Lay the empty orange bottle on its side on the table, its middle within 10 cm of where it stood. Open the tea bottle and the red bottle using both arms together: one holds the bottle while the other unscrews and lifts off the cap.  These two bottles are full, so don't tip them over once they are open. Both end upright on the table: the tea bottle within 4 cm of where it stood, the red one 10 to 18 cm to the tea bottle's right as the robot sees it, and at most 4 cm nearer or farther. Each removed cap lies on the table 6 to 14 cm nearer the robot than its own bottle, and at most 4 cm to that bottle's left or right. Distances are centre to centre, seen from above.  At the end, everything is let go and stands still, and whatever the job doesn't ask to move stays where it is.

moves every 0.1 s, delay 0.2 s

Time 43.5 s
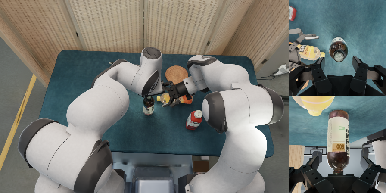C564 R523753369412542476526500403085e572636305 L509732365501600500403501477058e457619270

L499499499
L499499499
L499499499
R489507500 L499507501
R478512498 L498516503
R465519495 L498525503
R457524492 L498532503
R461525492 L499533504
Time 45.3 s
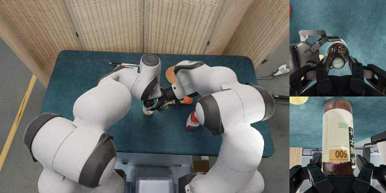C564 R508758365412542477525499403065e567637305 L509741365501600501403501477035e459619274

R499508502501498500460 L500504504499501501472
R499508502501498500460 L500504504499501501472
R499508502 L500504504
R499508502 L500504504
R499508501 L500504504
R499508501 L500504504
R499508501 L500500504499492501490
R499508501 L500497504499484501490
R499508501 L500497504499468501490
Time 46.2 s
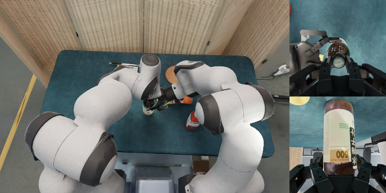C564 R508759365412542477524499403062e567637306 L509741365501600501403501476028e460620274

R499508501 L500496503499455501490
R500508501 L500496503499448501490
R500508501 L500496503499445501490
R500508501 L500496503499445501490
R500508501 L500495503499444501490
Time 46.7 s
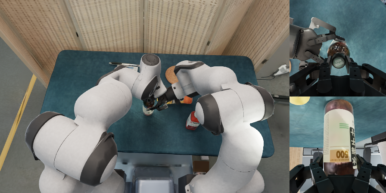C564 R508759365412542477524499403061e567637306 L509741366501600500423501436028e460620274

R500508501 L500495503499444501490
R500508501 L500495503500444500490
R500508501 L500495503500444500490
R500508501 L500495503500444500490
R500508501 L499495502500443500490
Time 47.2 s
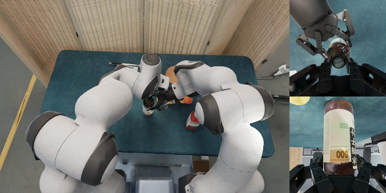C564 R508759365412542477524499403061e567637306 L509741366500600500484500401028e460620274

R500508501 L499496502500443500490
R500508500 L499491501500460500490
R500508500 L499486501500477500490
R500508500 L499481500500489500490
R500508500 L499476500500493500490
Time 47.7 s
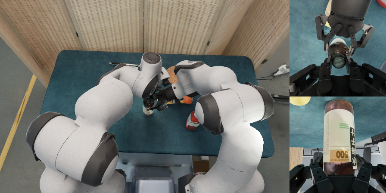C564 R508759365412542477524499403061e567637306 L509740366500600500545500411028e460620274

R500508500 L499473500501495500490
R500508500 L499473500501496500490
R500508500 L499473500502497500490
R500508500 L499474498502497500490
R500508500 L498477493
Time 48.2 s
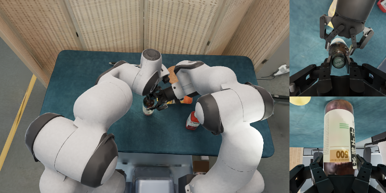C564 R508759366412542477524499403061e567637306 L509736367500600499550499413028e460619273

R500508500 L498478490
R500508500 L498481489
R500508500 L498484489
R500508500 L498487489
R500508500 L498488489
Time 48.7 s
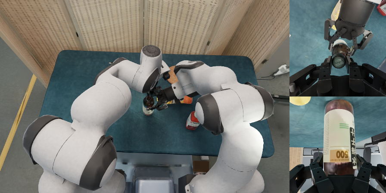C564 R508759366412542477524499403061e567637306 L510732369501600501550500414028e459619272

R500508500 L498489491
R500508500 L498492493
R500508500 L498497496
R500508500 L498501497
R500508500 L498504498
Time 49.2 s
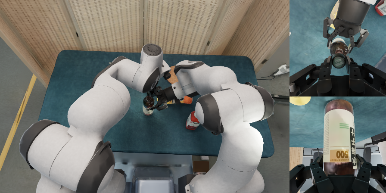C564 R508759366412542477524499403061e567637306 L509728367500600501552501415028e459619269

R500508500 L499504500
R500508500 L501503501
R500508500 L502501502
R500508500 L502501502
R500508500 L502500503
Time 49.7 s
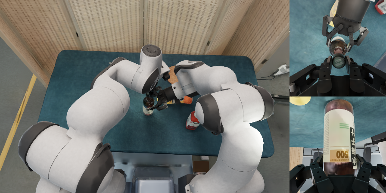C564 R508759366412542477524499403061e567637306 L509729365500600500552500415028e458619268

R500508500 L502500503
R500508500 L502501503
R500508500 L501501502
R500508500
R500508500
R500508500
R500508500 L500500498499503500490
R500508500 L500500495499507500490
R500508500 L500498488499514500490
R500508500 L500496482499519500490
R500508500501498500524 L499495474499523500490
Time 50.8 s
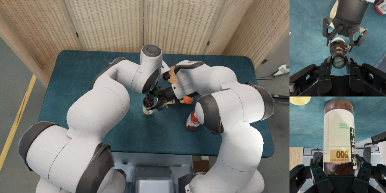C564 R508759365412542477524499403061e567637306 L509729366500600501550501413028e458619268

R500508500501498500524 L498495468500524500490
R508504502501498500524 L497498464500525500490
R516500505501498500518 L496502462500525500490
R528489509 L496507464500524500490
R538478511500500500500 L496511467501523499490
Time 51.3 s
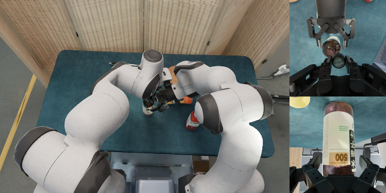C564 R508760365412542477525500403083e568638307 L510730359499600500525500403028e457619264

R537475508 L497511474501518499490
R538468502499500502500 L497512477501517499490
R538461495499501502500 L498513479501517499490
R537457490499502502500 L499514480500517499490
R538453483499503502500 L499516481500517499490
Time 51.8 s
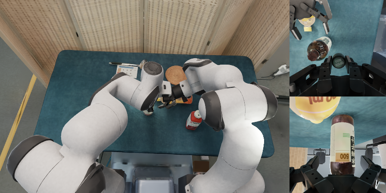C564 R519758371411542481522501402085e571638307 L509735349499600500502500400028e455619258

R539452475498503502500 L499517482500518498490
R538451469497504502500 L499518483500518498490
R538453465497504502500 L499520484500518498490
R538455463497505502500 L499521486500517499490
R538456461497505502500 L500523487500517499490
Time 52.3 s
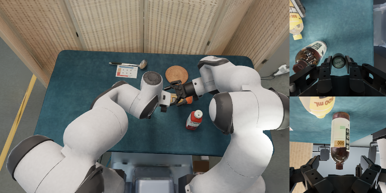C564 R533748370409539487516503401085e577633300 L509742344499600500482500402028e454619258

R528464466497503501500 L501518491500513499490
R528467465496504501500 L501520493499514499490
R529469464496504502500 L502523495499515500490
R534469461496505502500 L502527496498517500490
R527473466496503502500 L503524497498513500490
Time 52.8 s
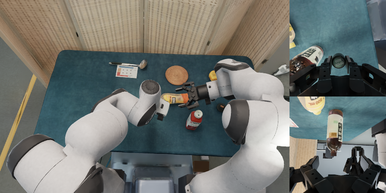C564 R546739363407537494508504400085e582626289 L508749340500600502466502406028e454619259

R529475465497504502500 L503526498498514500490
R531478464497504503500 L503527500499515500490
R536480462497505503500 L502530500499517501490
R527482467497504503500 L502524500499513501490
R527488467498504503500 L501527501499514501490
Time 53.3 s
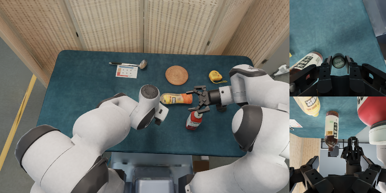C564 R558734356406535501500503400085e586624282 L508756339501600501452502412028e457619264

R528495467499504503500 L501529503499516501490
R531499465499504503500 L501532503499518501490
R532508467499504504500 L500538504499519502490
R531516470499504504500 L500541504499519502490
R529524472499503505500 L501544505499519502490
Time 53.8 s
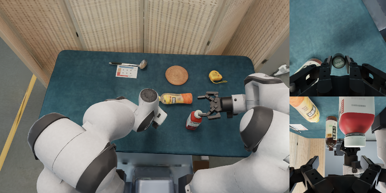C564 R572735350406533509491502400085e590623279 L508765339502600501439502421028e461620273

R518520477498501504500 L501534505499514502490
R514525480498500504500 L502530505499511502490
R512525484498499504500 L503525506499510502490
R512524488499500504500 L503523507500509501490
R512521492499500504500 L502521507500509501490
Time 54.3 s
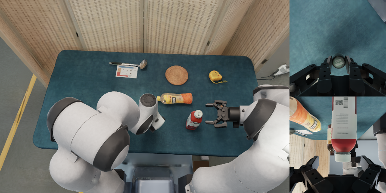C564 R581745343407532516484502401085e594626284 L508776339501600500428501431028e468623284

R510515495499501504500 L502519507500508501490
R508511497499501505500 L501516506500506502490
R506507499500501505500 L501513506500505502490
R505504500500501505500 L502511506500504501490
R504503500500501504500 L503510505500504501490
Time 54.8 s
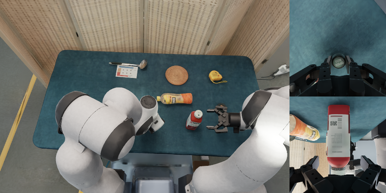C564 R585754340406531516483501401085e597631293 L508781339501600500425501434028e471625290

R503501501500501504500 L503509505500504501490
R502501501500501504500 L503509504499504501490
R502501501500502504500 L503509504499504501490
R501499501500501504500 L503509505500504501490
R500497500500501504500 L503509505500504501490
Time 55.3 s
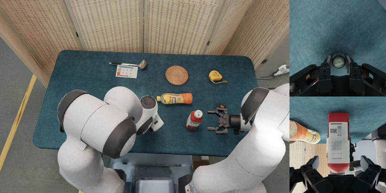C564 R587758340407531517482500402085e599633297 L508782339501600501425501434028e471625291

R499494501501501504500 L502508504500504501490
R499492502501501504500 L502508504499504502528
R498492502501501504500 L502507504500504502528
R498492502500500504500 L502507504500504502528
R499493501500500503500 L502506504499503501521
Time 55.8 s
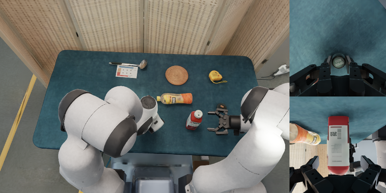C564 R588760339407531518481500402085e600635298 L508783339501600501424501435031e472626292

R499496501 L502505502499501501508
L501503501
hold
hold
L499497499
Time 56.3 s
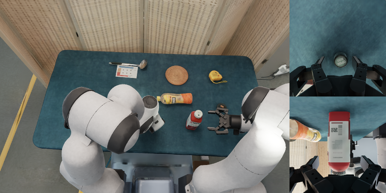C564 R588758340406528518481501402085e600635298 L508785341500600500422500437056e473627294

L499497499
L499497499
L499497499
L499497499
L499497499
L499497500
L499497500
L500497500
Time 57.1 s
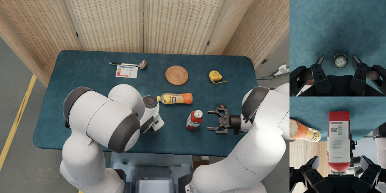C564 R588758340406528518481500402085e600635298 L508785340500600500422500437056e474627294

L500497500
L500497500
L500497500
hold
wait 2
L499501498
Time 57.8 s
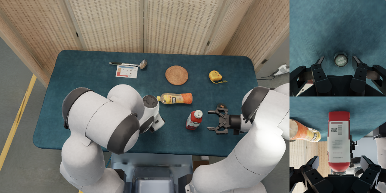C564 R588758340406528518481500402085e600635298 L509784341500600500422500437056e473627294

L499501498
L499501498
L499501498
L499501498
hold
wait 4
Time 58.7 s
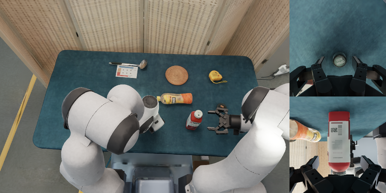C564 R587758340406528518481500402085e600635299 L508784340500600500422499437056e473627293

R488503502 L501493500
R477507504 L501487499
R464511507 L501476497
R454515509 L500467495
R457516508 L500457493
R463515505 L499451492
R478511502501503499500 L498448492
R490508501501504499500 L498448491
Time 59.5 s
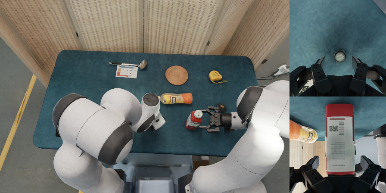C564 R575760343405526515484499401085e597635300 L509776340499600500422499437056e468623285

R497506501501504498500 L498454491
R499506501502504498500 L499461491
R499505501502504498460 L500476492
R499505501502504498460 L501488493
R498504500502503499460 L502497494
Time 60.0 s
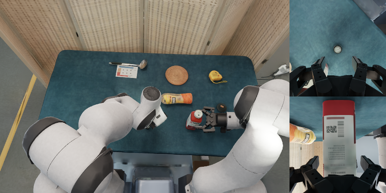C564 R572761343405526515484498401084e596635301 L508759339498600502423500436056e459619268

R498502499501502499460 L503501495498501498500
R499501499501501499460 L504502495498501498500
R499501500501500499460 L503501497
R499501499501500499460 L502500499
hold
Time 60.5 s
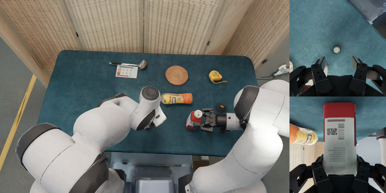C564 R572762343405527518481499402057e596635301 L508757337500600501423500437056e456619265

hold
hold
hold
R499497500 L505495503500504500500
R499493500 L509491505500507500500
R494485503 L519481508500513500500
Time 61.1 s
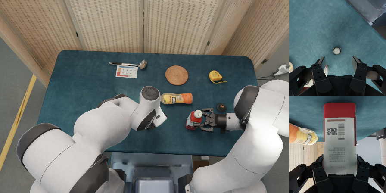C564 R572762343405527518481499402057e595635301 L508757337500600500422501437056e457619265

R488478506 L527472511500519500500
R476478514500498499490 L531469512500520500500
R464477522500497500490 L531469511500520500500
R458477526500496501490 L527472509500518501500
R455478527499495502490 L525474509500517501500
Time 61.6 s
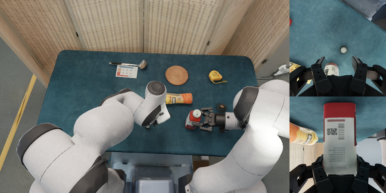C564 R569762345406529518482501402057e594634300 L515750340501600500411501454056e457619264

R456480528499495502490 L524475509500517501500
R459480530499495502490 L524475510500518501500
R462481532499496502490 L527474514500520501510
R464483532499497502490 L531473517500522501510
R475484525 L524481515500517501510
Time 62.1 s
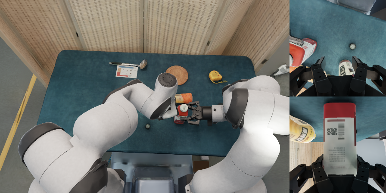C564 R552761352405529512488501401057e587634301 L525740343501600500403501476056e457619264

R482489521 L526486521500517502500
R488493518 L528491526499519502500
R492494515 L523497524499515503500
R495498513499500503490 L523502528499514503500
R496499512499499503490 L521506529499513503500
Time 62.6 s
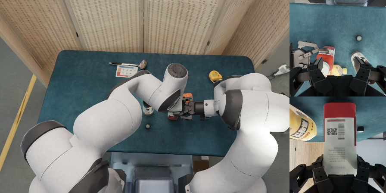C564 R544760358405530511489501401057e584634302 L534730346503600501400503501066e458619266

R497500512 L518507530500512503500
R497499512 L516507529500510503500
R497499512 L512506527500509504500
R497499512 L507506522500506504500
R497500512 L505506521501505504500
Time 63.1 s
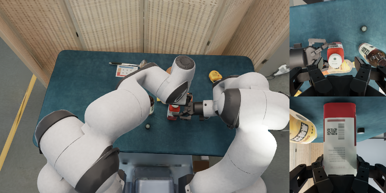C564 R543762358405530511489500401057e584635304 L541729353503600500401504517066e463620272

R497501511 L503507520501504504500
R497502511 L502507521501504504500
R497503511 L502507521501504504500
R497504511 L502508522501504504500
R497505511 L501508521501504504500
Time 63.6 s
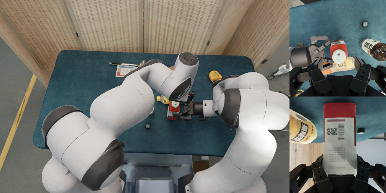C564 R543762358405529511489500401057e584635304 L544728355503600499403504523066e466620276

R498505511 L500508519501503504500
R498505511 L498508517502501504500
R498505511 L497507516502500504500
R498505510 L497507515502500504500
R498505510 L497507514502500504500
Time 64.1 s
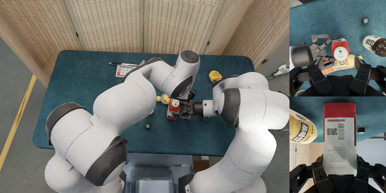C564 R543762359405529511489500401057e584635304 L545729357503600498404504527066e467621278

R498505510 L498507512501499503500
R498504510 L500505508
R498504510 L501503504
R498504510
R498504510 L501498498
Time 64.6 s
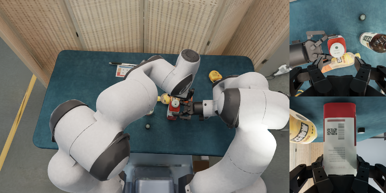C564 R543762359405529511489500401057e584635304 L544730361500600500404500527066e469622280

R498504510 L500497497
R498504510 L499498497
R498504510 L498498498
R498504510 L497498499
R498504510 L497498499
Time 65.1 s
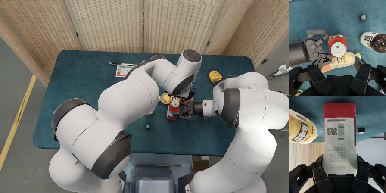C564 R543762359405529511489500401057e584635304 L545731362500600500403500526066e469622281

R498505510 L498498498
R498504510 L498498498
R498504510 L498498498
R498504510 L498498498
R498504510 L498498498
R498504510 L498499498
R498504510 L499500498
R498504510 L499501498
R498504510 L499501499
R498504510
R498504510
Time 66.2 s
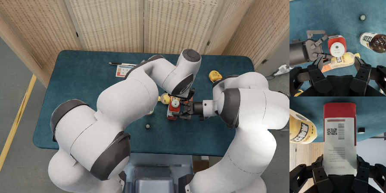C564 R543762359405529511489500401057e584635304 L545730361500600500403500526066e469622280

R498505510
R498504510
R498504510 L501509495
R498504510 L500517490
R498504510 L501529491
R498504510 L502538494
R498504510 L503536498
R498504510 L505534502
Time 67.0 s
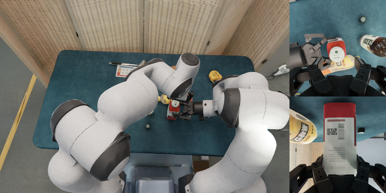C564 R543762359405529511489500401057e584635304 L543734359499600499404500527066e469622280

R498504510 L507524504
R498504510 L508517506
R498504510 L508511506
R498504510 L508508506
R498504510 L508508506501500499460
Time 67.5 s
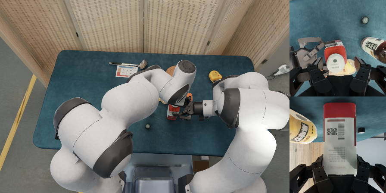C564 R543762359405529511489500401057e584635304 L542742357500600499404500527066e470622282

R498504510 L508508506500500499460
R498504510 L507508505500499500460
R498504510 L505506504500499500460
R499505510 L502506504499499501463
R499505509 L502505504499499500463
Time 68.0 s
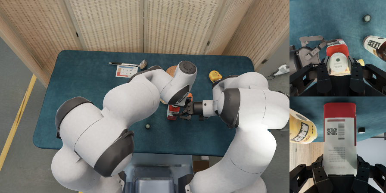C564 R543762359405529511489500401057e584635304 L544743358501600501404500527037e471623282

R498504509 L501505503499499500463
R498504509 L501505503
R498504509 L501505503
R498504509 L501505503
R498504509 L501505503
R498504509 L501502503499491500490
R498504509 L501498503499482500490
R498504508 L501498503499468500490
